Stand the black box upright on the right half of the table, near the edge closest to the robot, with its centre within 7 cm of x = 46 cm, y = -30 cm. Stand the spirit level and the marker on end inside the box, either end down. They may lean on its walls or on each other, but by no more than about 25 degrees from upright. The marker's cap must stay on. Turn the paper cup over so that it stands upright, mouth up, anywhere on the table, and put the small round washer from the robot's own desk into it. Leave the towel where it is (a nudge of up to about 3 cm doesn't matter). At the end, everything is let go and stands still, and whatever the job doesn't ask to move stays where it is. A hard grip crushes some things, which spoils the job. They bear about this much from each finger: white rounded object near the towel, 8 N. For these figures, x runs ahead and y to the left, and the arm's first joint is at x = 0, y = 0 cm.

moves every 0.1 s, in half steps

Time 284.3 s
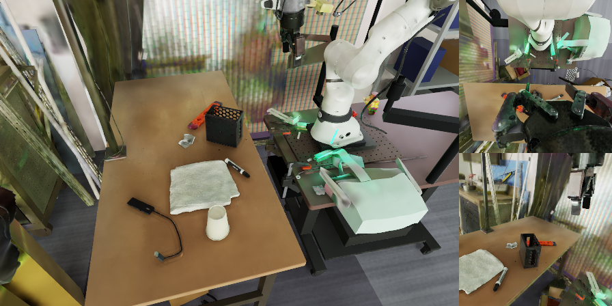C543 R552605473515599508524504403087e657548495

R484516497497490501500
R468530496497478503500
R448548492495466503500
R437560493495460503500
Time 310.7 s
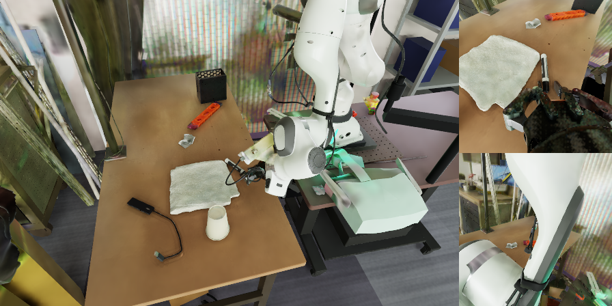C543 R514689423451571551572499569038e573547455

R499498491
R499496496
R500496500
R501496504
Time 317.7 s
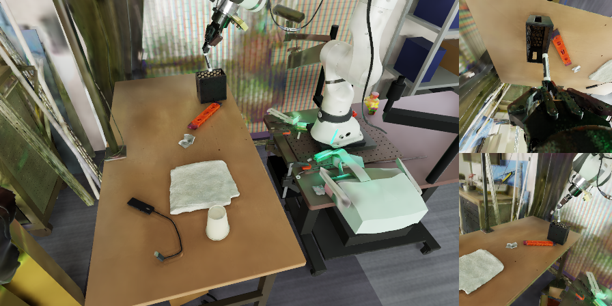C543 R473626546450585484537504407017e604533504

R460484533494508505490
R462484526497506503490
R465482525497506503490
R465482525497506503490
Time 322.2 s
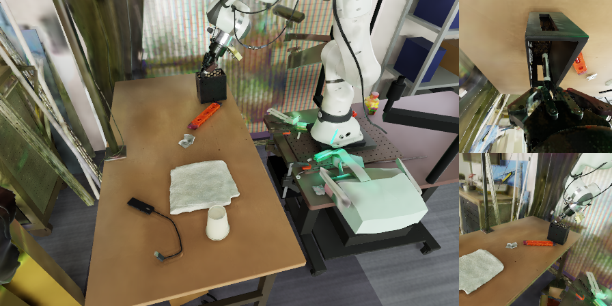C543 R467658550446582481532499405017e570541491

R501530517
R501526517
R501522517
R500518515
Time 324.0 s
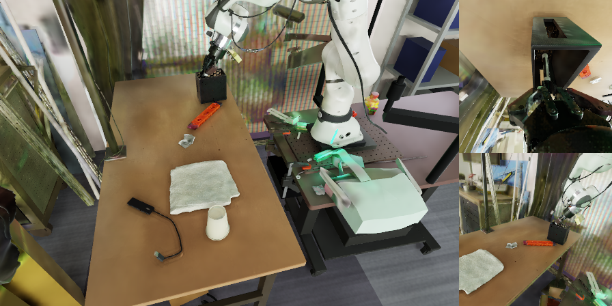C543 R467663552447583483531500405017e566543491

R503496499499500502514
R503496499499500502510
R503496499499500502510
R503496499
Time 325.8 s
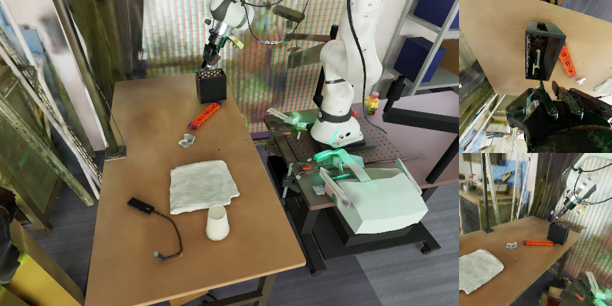C543 R471649544458589484543503410027e582536494

R487522410533474462500
R484526419536474461533
R481524427535474463533
R480526431536474461531
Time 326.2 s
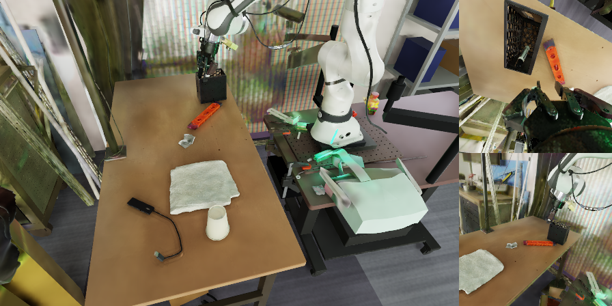C543 R470652528475596491558507419048e581536490

R478530436536474459518
R475538442539474458505
R470546444541476458500
R468558450542476461500
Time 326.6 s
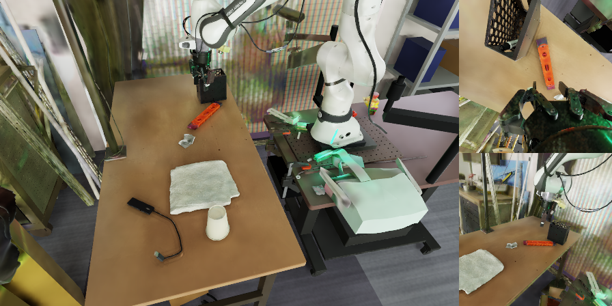C543 R469656515493600500572505430060e576539482

R468566454543478463500
R470570461541480465500
R472566470538482468500
R474554483533488475500
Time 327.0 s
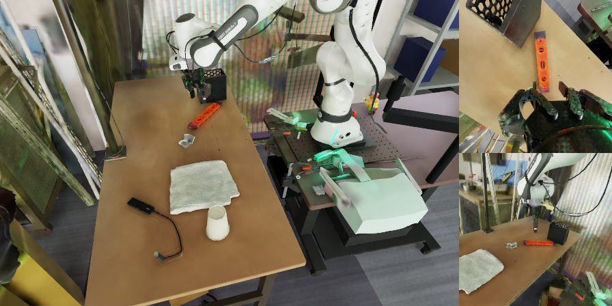C543 R467665505506599512581502441060e566545472

R475544492530490478500
R480536498527494481500
R482530498526494485500
R483526501523496486500
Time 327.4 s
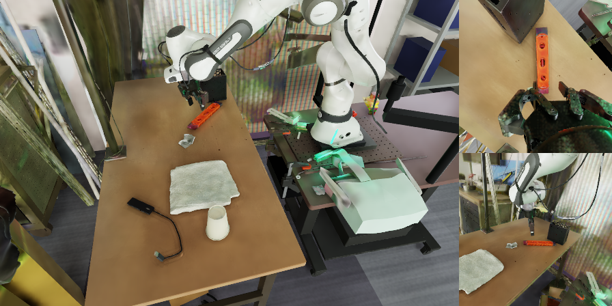C543 R465671501512598518584500446060e561550467

R486522504523498488500
R488522505520500490500
R488520505520500490500
R488520505520500490500
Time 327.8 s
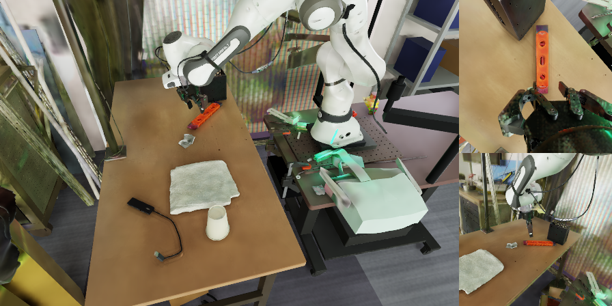C543 R465673499514597521585499448060e559552465

R486522504522498490500
R487518508521500492500
R488516511519502493500
R489512513518502495500
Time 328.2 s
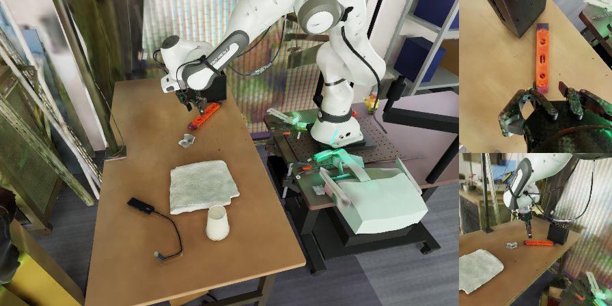C543 R465675498515596523586498450060e558554464

R491508516516502495500
R491506514516502495500
R491506514516504495500
R490508512514504496500
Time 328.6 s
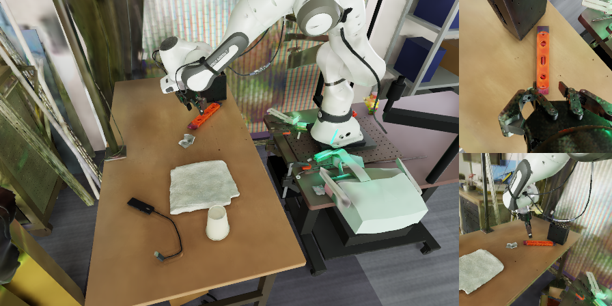C543 R464675499517595526586499449060e557555463

R491508508511502497500
R494506506507500498500
R499502504
R501496503
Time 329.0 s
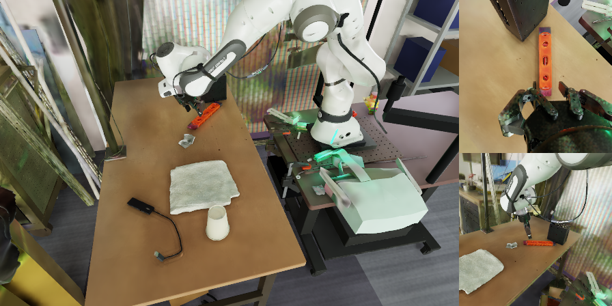C543 R463677500518594530586500449060e555558461

R504492501
R504492501
R504494501
R505494497
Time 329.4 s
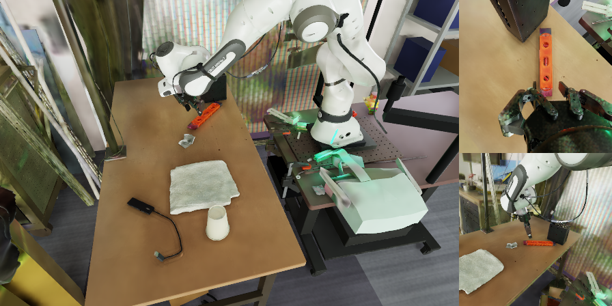C543 R463676500518593531586500448060e555558461

R506496495
R506496495
R506496495
R505498497
R507500498
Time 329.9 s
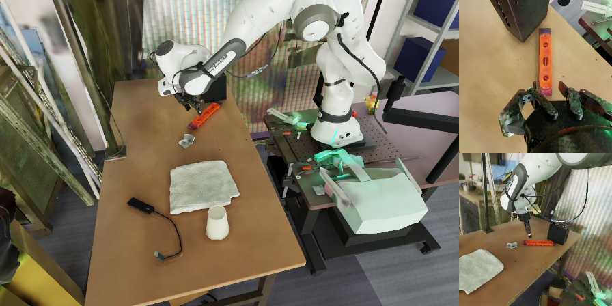C543 R463675500518594530586500448060e555557461

R506502500
R506502500
R506504500
hold
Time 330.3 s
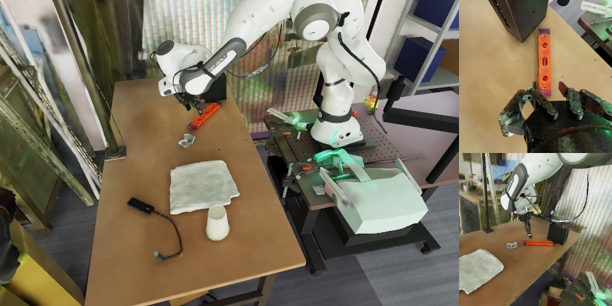C543 R464675500518594530585500448060e555557461

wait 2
R496500499
R496500501
R496500501
R496502501
R496502501
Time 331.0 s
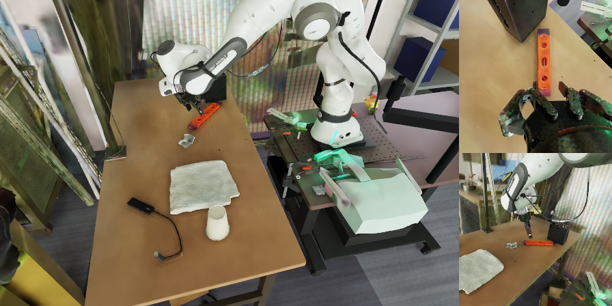C543 R464675500518594530586500448060e556557461

R496502501
hold
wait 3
R506526508
R510544514500498500500
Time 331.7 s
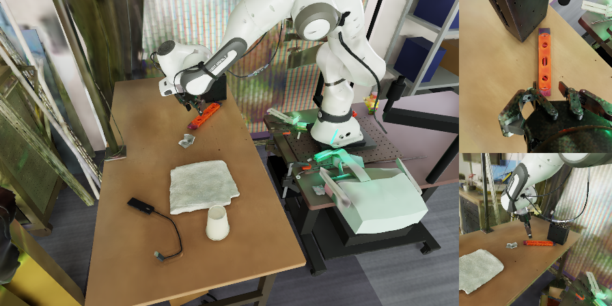C543 R464676500517594530586500449060e556557462

R512548516
R508550519
R504546520
R500544519
